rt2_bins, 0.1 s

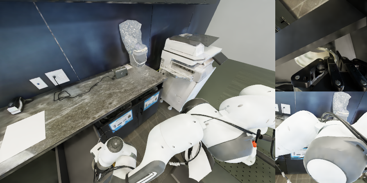R 430 736 -97, 14 47 -87, -85 50 14, 12. Camera 236 571 637, 53 -47 -70, -66 -75 0

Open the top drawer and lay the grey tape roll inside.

0 128 128 128 128 128 128 255
